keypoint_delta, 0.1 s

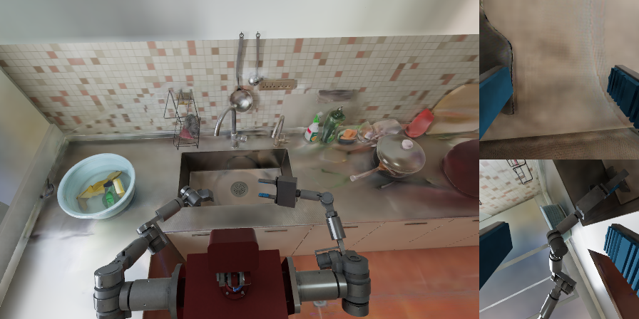R 113 1067 561, -94 21 27, 8 89 -44, 74. L -187 1349 622, 20 94 26, 96 -25 15, 74. Camera 1413, 1 83 56, 100 -1 0

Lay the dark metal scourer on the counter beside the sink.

R500500500500504498500496502 L497500501488501510498497504
